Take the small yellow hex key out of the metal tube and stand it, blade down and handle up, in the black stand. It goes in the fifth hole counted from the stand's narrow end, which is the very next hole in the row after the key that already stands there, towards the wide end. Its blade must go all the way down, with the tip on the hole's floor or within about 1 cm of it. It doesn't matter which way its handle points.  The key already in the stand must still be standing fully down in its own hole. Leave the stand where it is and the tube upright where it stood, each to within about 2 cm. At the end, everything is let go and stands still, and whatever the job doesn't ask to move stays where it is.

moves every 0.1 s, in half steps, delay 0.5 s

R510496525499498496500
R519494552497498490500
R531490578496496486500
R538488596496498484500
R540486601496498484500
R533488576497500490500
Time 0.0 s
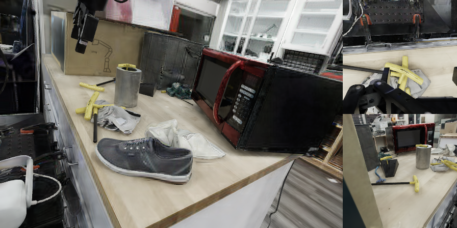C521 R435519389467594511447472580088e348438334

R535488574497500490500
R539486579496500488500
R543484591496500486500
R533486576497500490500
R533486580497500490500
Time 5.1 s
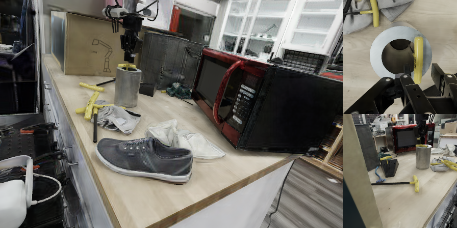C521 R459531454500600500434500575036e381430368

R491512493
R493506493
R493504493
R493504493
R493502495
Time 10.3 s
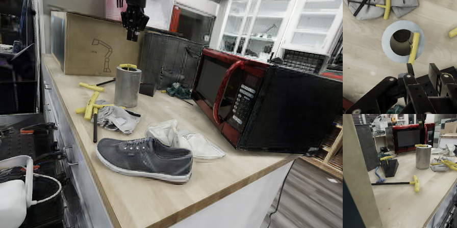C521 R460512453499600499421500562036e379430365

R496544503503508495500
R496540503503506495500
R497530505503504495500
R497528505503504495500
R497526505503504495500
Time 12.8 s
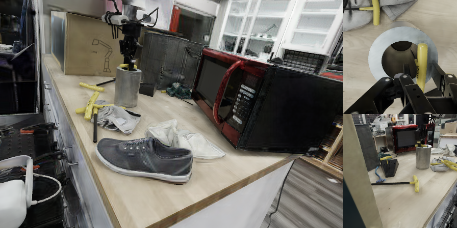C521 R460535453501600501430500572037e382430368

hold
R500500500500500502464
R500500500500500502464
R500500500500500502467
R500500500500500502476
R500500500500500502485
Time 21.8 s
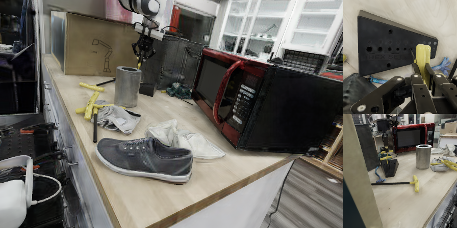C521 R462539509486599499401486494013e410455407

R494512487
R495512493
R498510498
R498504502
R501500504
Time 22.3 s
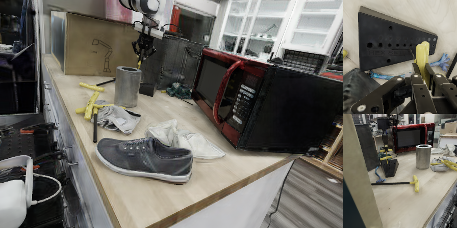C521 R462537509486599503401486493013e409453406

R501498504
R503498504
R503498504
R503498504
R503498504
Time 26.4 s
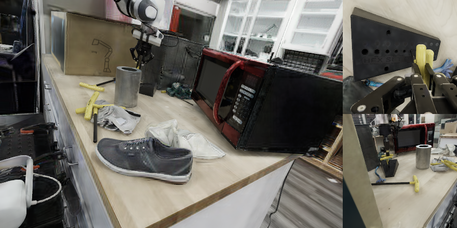C521 R461545508485599503401485493013e409454406

R499498496
hold
hold
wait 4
R500500500500500500514
R500500500500500500508
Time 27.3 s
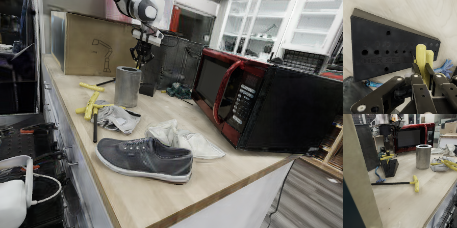C521 R461545508485599503401486493013e409453406

R500500500500500500508
hold
hold
hold
hold
hold
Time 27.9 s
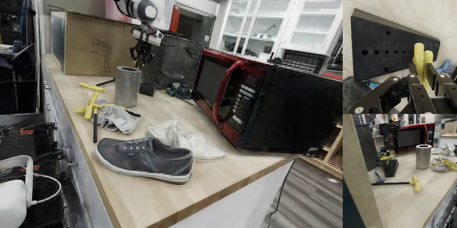C521 R461545508485599503401486493020e409453406

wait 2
R504474499
R508448499
R514412498500498500540
R516388496498498502540
R516384496496498503540
R516392496497498505540
R512432498497500505540
R510466501497500505539
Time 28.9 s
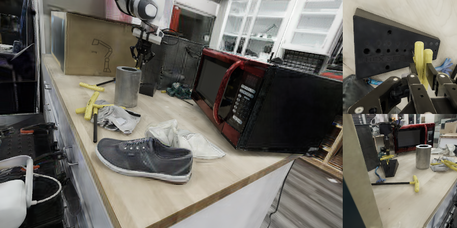C521 R462541508487599504401487493024e408452405

R506492501497500505530
R504502499497500505522
R502504502497500505514
R502504502497500505505
R505504503
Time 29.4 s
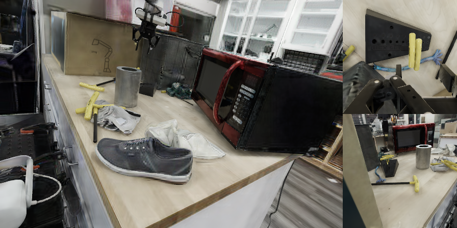C521 R464522507487599504401488493066e407451403

R507502505
R505500507
R501498506
R499496504
R496496503
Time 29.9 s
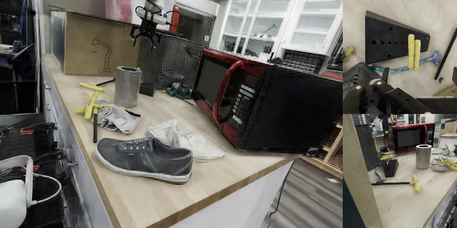C521 R464523507486599503401486493088e408451404

R496498501
hold
hold
hold
hold
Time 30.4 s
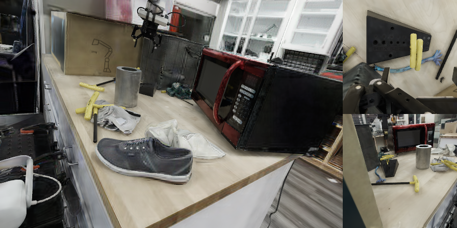C521 R465523508485599503401486493088e409453405

hold
hold
hold
hold
hold
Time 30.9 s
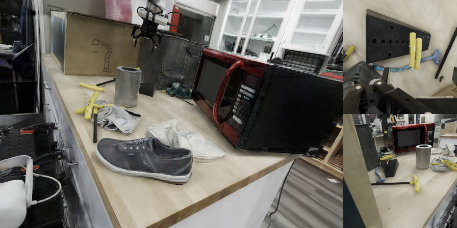C521 R465523508485599503401485493088e409453405

hold
hold
hold
hold
hold
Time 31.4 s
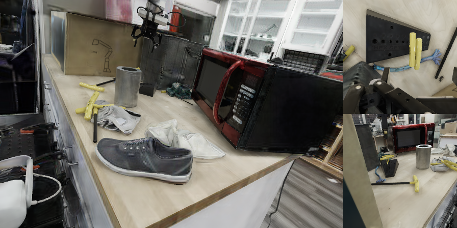C521 R465523508485599503401485493088e409453405

hold
hold
hold
hold
hold
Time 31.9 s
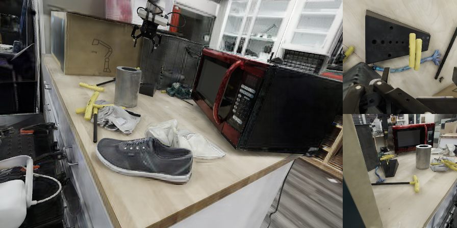C521 R464523508485599503401485493088e409453405

done
